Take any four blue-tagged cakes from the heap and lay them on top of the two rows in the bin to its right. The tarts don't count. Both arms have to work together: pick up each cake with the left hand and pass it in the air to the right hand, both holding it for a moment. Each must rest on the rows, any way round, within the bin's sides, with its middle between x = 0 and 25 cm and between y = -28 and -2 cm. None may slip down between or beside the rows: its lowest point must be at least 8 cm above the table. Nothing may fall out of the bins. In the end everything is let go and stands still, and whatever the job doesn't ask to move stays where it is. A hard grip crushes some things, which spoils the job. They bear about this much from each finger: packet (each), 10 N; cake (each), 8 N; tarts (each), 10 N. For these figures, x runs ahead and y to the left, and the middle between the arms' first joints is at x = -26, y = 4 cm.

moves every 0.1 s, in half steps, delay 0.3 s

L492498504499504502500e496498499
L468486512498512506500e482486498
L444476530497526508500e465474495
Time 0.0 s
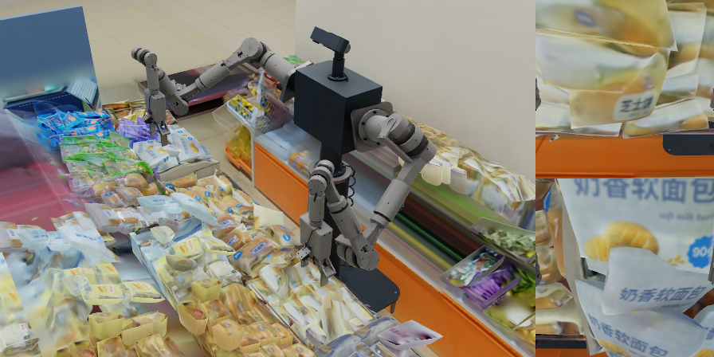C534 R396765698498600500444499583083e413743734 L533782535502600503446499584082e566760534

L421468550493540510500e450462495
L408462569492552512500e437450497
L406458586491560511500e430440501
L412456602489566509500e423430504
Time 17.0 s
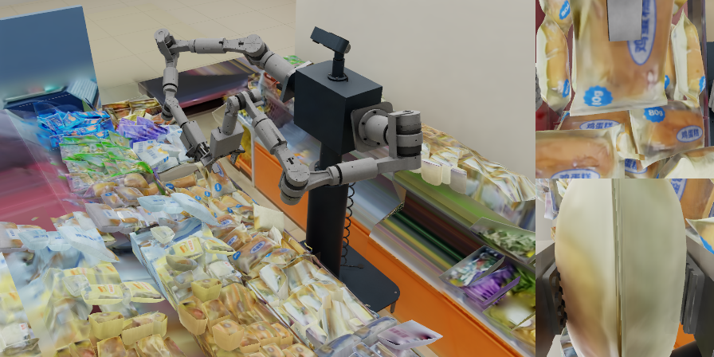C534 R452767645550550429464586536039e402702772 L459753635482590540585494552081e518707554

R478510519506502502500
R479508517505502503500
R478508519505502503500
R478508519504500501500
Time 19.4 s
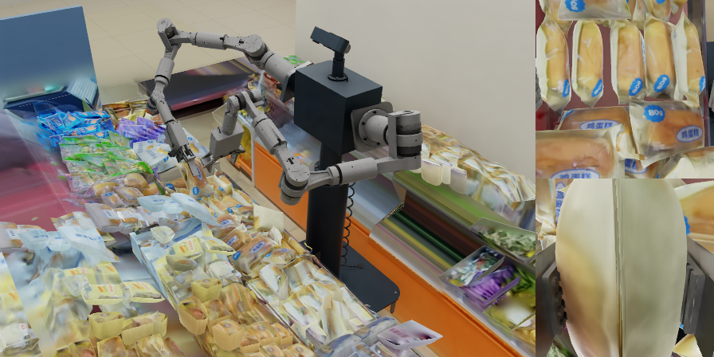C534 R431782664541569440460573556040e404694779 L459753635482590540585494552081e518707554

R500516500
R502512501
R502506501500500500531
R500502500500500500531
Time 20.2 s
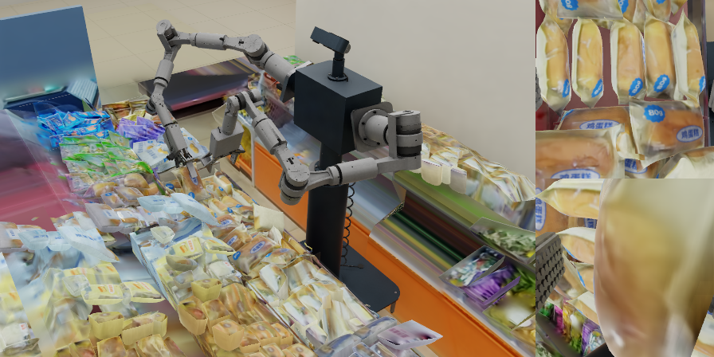C534 R429786665540570441460571558070e404695778 L459753635482590540585494552081e518707554

hold
R493504510503500502500
R487504520508500506500
R489502517507500504500
R487500516507500507500
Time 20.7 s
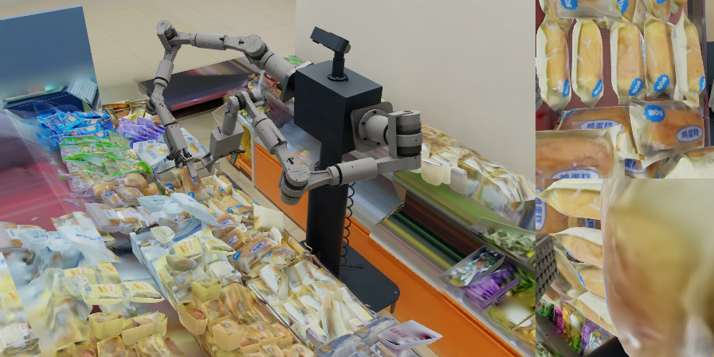C534 R429786665540571441460571558070e404694778 L459753635482590540585494552081e518707554

R484504520513500509500
R488500514510500507500
R489496512507498507500
R486500522512500508500
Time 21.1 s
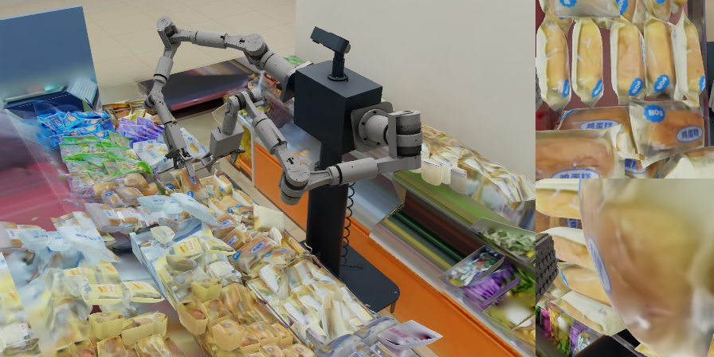C534 R426788670536577447457564564070e404690778 L459753635482590540585494552081e518707554

R488498514508500506500
R489496512507500507500
R487494520512500508500
R487492516510498507500
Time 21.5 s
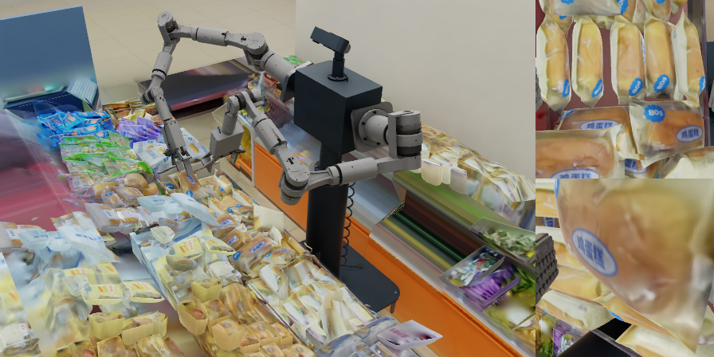C534 R424788673532582453454557568070e404686777 L459753635482590540585494552081e518707554

R491480511504498505500
R489468512502500504500
R494450506497502498500
R501436496488500492500
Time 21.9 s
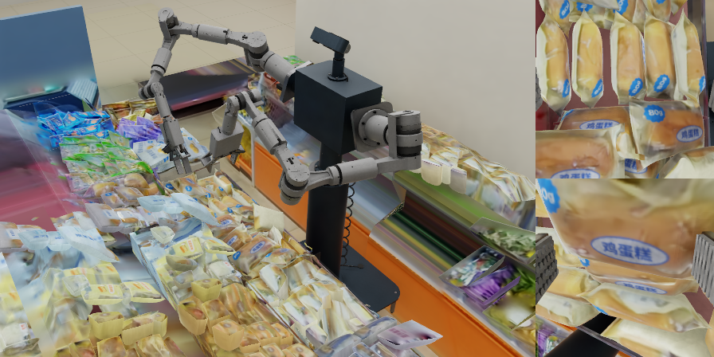C534 R421786677529586458451551571070e405682777 L459753635482590540585494552081e518707554

R518446483479498488493
R535460473471498486493
R539466473472498484495
R541466475472498484500
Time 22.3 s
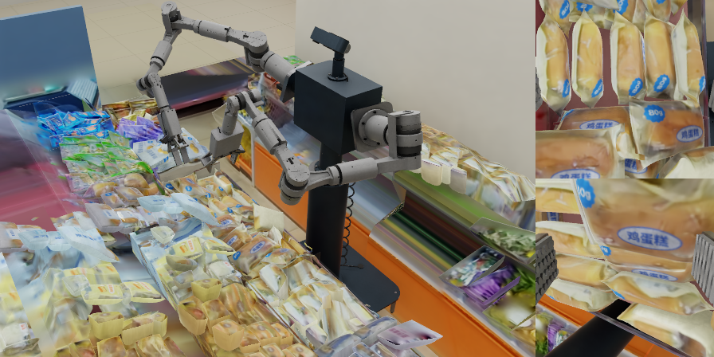C534 R422774675532581451453559566069e407679782 L459753635482590540585494552081e518707554

R541466472471498486500
R542468473474496485500
R541466472472496484500
R541466472472498484500e501562520
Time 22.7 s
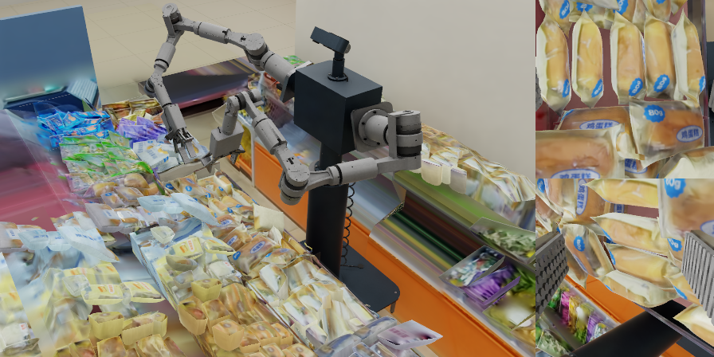C534 R432766669542564436459577549061e408684787 L459753635482590540585494552081e518707554

R542468473472498484500e501574520
R542468473472496484500
R524484485485498490500
R507498497e502520504
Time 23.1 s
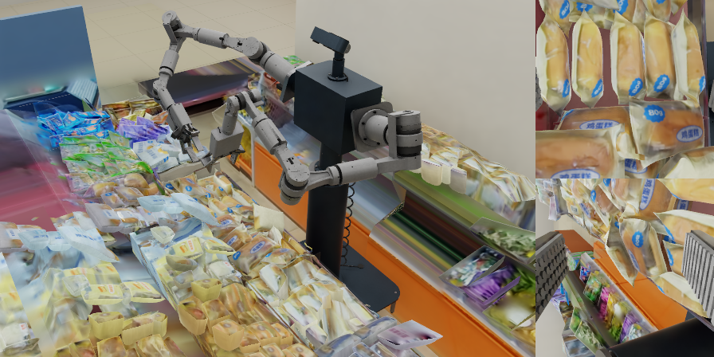C534 R440757662550544425467589530061e408693790 L459753635482590540585494552081e518707554

hold
hold
hold
hold
